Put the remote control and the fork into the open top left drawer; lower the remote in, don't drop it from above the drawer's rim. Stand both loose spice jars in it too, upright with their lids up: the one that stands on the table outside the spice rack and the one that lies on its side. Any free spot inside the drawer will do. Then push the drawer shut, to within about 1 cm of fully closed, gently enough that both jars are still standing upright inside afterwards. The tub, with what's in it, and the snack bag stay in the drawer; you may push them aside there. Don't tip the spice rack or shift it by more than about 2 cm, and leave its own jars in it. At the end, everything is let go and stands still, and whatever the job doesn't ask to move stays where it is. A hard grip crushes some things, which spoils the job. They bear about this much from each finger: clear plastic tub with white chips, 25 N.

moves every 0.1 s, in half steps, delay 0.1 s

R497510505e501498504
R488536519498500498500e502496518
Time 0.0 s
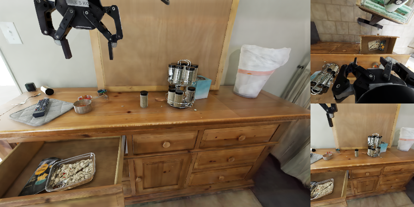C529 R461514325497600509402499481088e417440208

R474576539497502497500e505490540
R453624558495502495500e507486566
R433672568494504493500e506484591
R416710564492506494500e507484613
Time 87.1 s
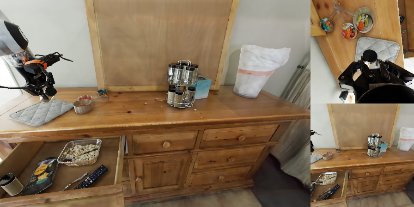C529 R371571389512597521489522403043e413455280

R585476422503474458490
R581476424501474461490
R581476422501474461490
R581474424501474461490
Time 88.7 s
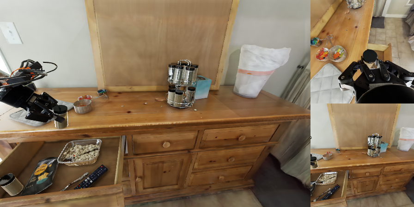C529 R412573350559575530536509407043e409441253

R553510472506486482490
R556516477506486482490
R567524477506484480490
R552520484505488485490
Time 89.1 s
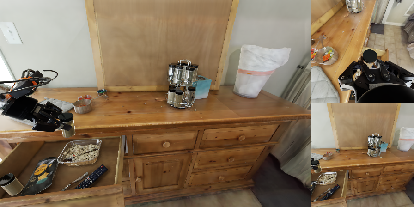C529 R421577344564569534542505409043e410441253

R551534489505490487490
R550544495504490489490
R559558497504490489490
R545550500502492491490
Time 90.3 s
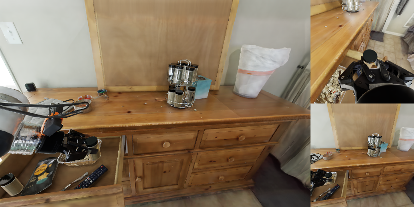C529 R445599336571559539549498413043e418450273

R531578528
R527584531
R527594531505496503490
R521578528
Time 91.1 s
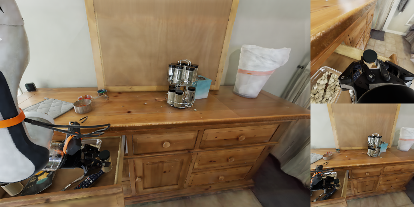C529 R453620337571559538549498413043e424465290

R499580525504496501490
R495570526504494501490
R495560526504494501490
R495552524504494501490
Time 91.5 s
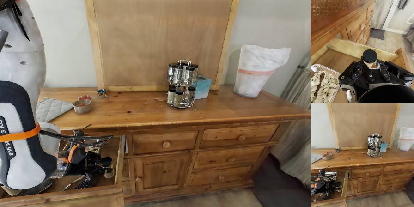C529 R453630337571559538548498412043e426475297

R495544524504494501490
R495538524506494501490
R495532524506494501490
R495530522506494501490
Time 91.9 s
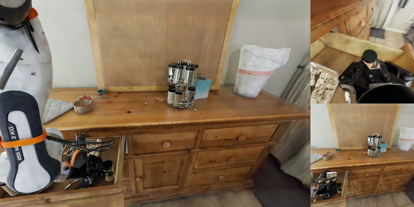C529 R454636337571559537548498412043e426480300

R493528522504494501490
R495528522504492501490
R495522522504492501490
R494516520504494501490
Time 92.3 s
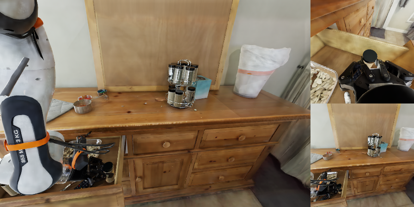C529 R453639338571559537548498412043e426483302

R494512520506494501490
R494508520506494501490
R494506520506494501490
R494506520504494501490
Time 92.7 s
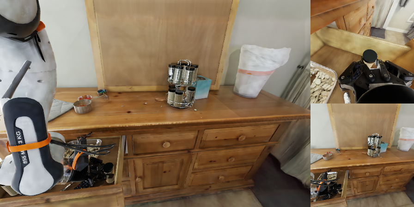C529 R453640338571559538548498412043e426484302

R495506515504494501490
R496504511
R499504504
hold
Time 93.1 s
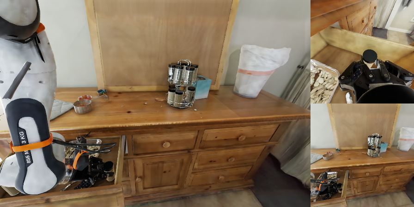C529 R453640340570559541551500414043e425485303

hold
hold
hold
R500498498500500500527
R500498498500500500527
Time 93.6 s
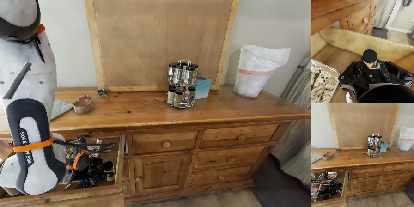C529 R453641340570559541551500414043e425485303

R500490498500500500527
R500482498500500500520
R500446498500500500511
R500412498
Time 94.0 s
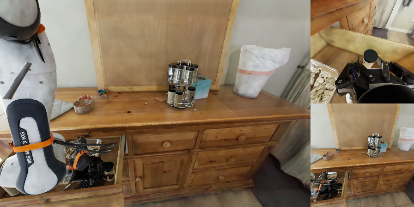C529 R453640340570559541551500414068e425484302

R493394489497498503500
R485388479493498506500
R472396459486494511500
R463406443483492516500
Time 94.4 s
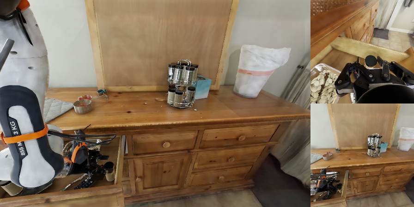C529 R452630342568559543552503415070e424475298

R453416427478488521500
R449424417477486524500
R446426416477484524500
R444432414477482526500
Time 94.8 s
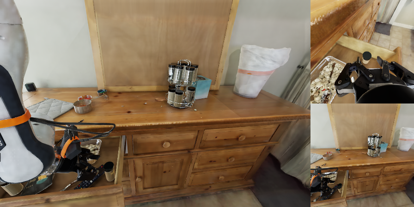C529 R444622334559570541556502417070e423463288

R442438415479480525500
R441442413479478525500
R458452433486482518500
R458458433485484516500
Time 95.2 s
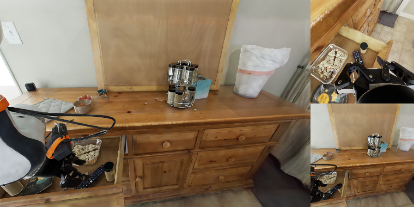C529 R435617323545581538562502421070e423453278

R456466430486484518500
R445472420484482520500
R459474435487484515500
R459478435489486515500
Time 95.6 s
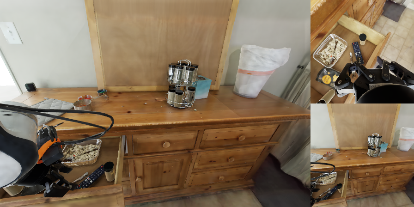C529 R428615313535587534567503426070e422449272

R456484432489486517500
R450488425490486519500
R459488437493490516500
R465490444495492513500
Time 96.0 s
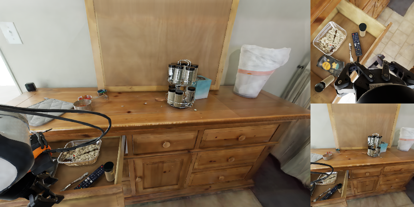C529 R422616303525592530572504430070e422448269

R469490454494494512500
R470490459496494511500
R476490464496496509500
R479490470498496509500
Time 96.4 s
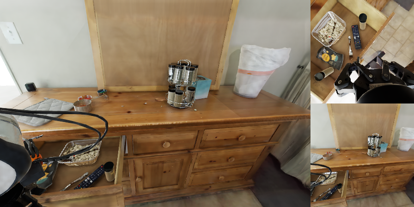C529 R417617296519594528574505433070e422448269

R482490473497498507500
R485490477497498507500
R485492479497498507500
R487492480497498507500
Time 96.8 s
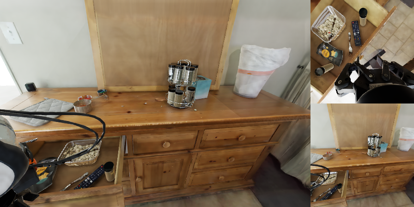C529 R415617293516595527575506434070e421448269

R487492480497498507500
R490492484
R492492490
R494492493
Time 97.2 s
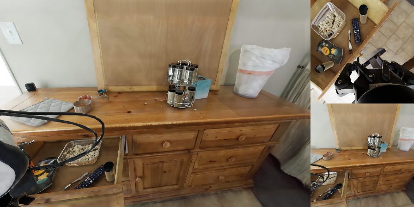C529 R413617291514595526575507434070e422448269

R495492495
R497492495
R497492495
R497492497
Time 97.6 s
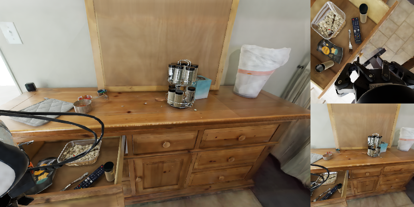C529 R413617290514596526575507434070e422448269

R500492498
R500492500
R502492502
R503494503
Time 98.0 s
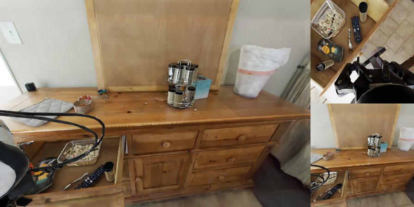C529 R412617290513596525575508434070e422447268

R503494503
R500496502
hold
hold
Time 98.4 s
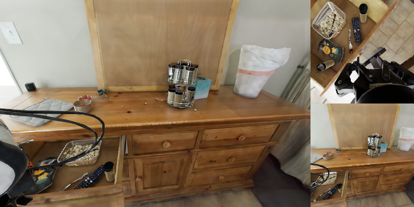C529 R413616290513596526575508434070e422447267

hold
hold
hold
R497532505500500500460
R496562509500500500460
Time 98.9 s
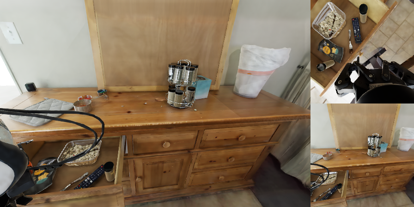C529 R413616290513596526575508434069e422447268

R496564509500500500460
R491570516498500500460
R487568525497500503460
R487554536497500503461
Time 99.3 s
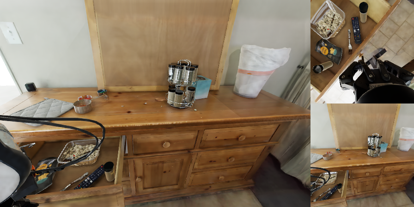C529 R413621291514595527575508435034e424450273

R487542542498500502471
R489532543502498500480
R491524543505498497490
R488520556512496491500
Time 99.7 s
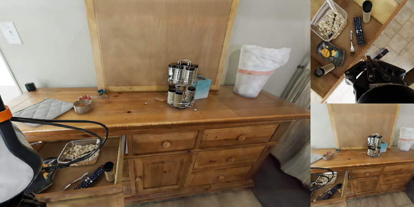C529 R412624297513595528575509434001e425454278

R485518571520496487500
R482516594528494486500e489526535
R480514611531494485500e486528538
R477512618534494486500
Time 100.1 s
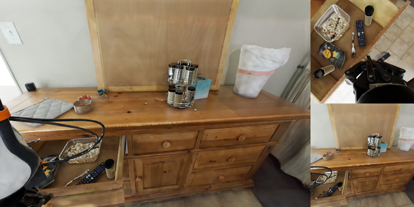C529 R411624303516592536577511437000e424455279

R476510622534494486500
R474510623534496486500
R474510623536496486500
R472508623536496486500
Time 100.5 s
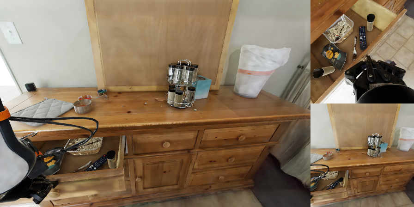C529 R410624315520585549580515442000e422457282

R472508623536496486500
R472508621536498488500
R472508621536498488500
R471510619534498488500
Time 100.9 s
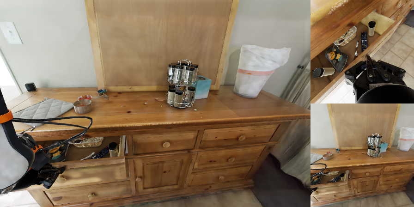C529 R408623329524574563583518447000e420461287

R471510619534496488500
R473512617534496486500
R473512609532496487500e457564553
R477516589526496488500e457556545
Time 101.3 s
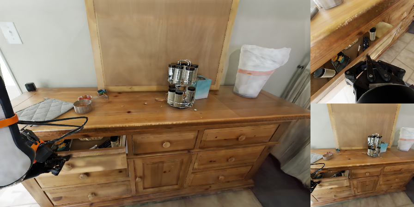C529 R406622343526562574585522452000e417466292

R480516576523496491500
R482518566519496492500
R486518558517498492500
R488520548513498495500
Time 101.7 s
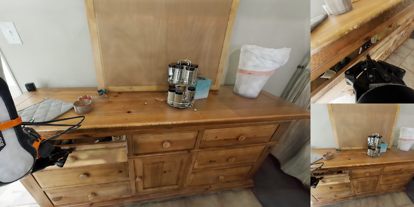C529 R404621352527554580586523455000e413470295

R489520543509498496500
R488520540507498496500e471530519
R488520540505498497500e469528517
R488520538505498497500
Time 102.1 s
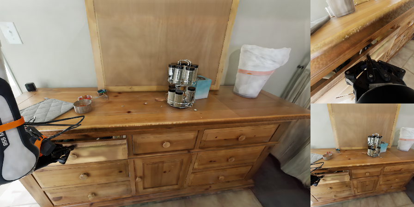C529 R404621356528551582587523456000e412472296

R490520537
R489520535
R490520529
R491520525
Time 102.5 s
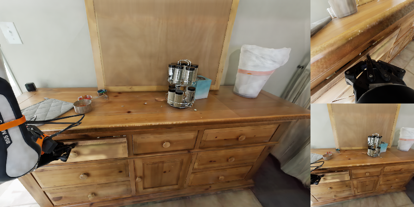C529 R403621359528549583587524457000e411472297

R492520520
R492520518
R493522516
R493522514
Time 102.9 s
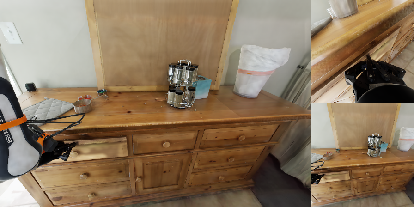C529 R403621360528549583587524457000e410473297

R495520507
R500516502
R504510499
R508506498
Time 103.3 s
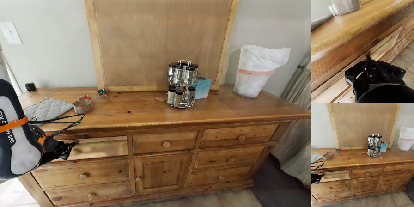C529 R401623362527548583588524458000e409475298

R507504496
R507502496
R507502496
R507500496
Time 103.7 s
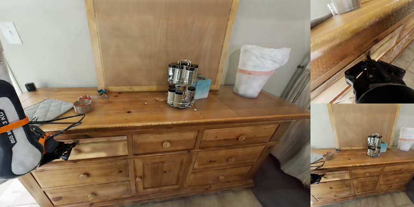C529 R401624362527548583587524458000e409475299

R505500497
R505500495
R503498495
R503498495
R503498495
R503498495
R503498495
R503498495
R503498495
R501500496
R501500496
R495484470
R492470444
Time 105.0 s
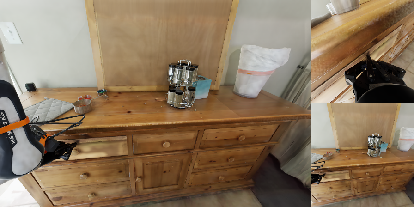C529 R402624362528548583587523457000e409475299

R486458427
R484452436
R483448444
R488448454
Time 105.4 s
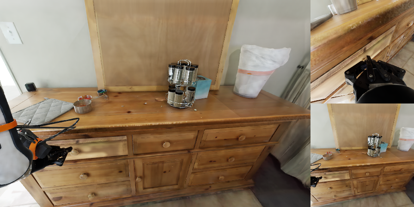C529 R401622353529549582587521456000e408473297

R488452458
R487456462
R487460468e480460466
R488464474503500505500e480464467
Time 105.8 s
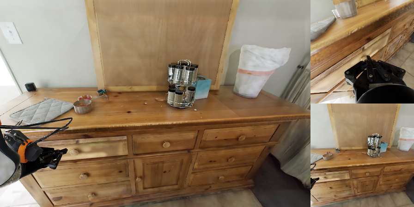C529 R401618347529549582588520457000e407468294

R487466478503500505500
R489468480503500505500
R490470482503500505500
R490472482504500507500
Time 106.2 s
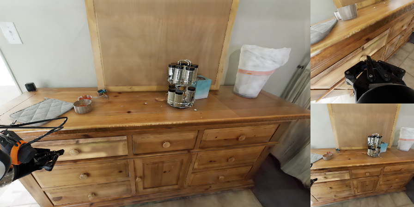C529 R400616344529549582588520457000e405466291

R489476486504500507500
R490478492504500507500
R491480496503500505500
R491482498503500505500
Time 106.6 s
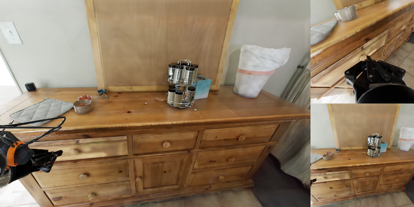C529 R400615342529549582588520457000e405465290

R489482498503500505500
R489482498503500505500
R490484500503500505500
R494488499
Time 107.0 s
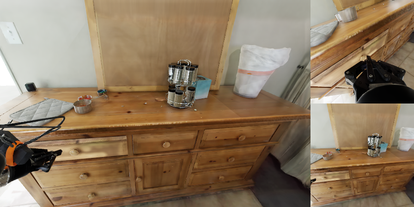C529 R399613342528549582588521457000e405464290

R498494498
hold
hold
R500504500
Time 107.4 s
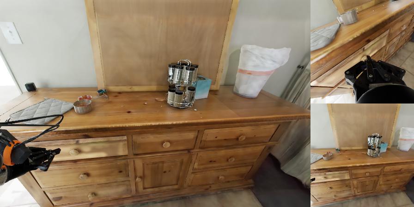C529 R399612342528548583588523458000e404462288

R500506500
R500506500
R500506500
R500504500
R500504502
R500504502
R500504502
R500504502500500500540
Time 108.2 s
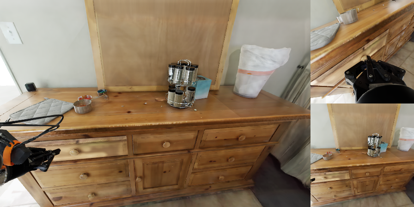C529 R399612342528549583587523457000e404462288

R500502502500500500540
R500502502500500500540
R500502502500500500540
R500502502500500500540
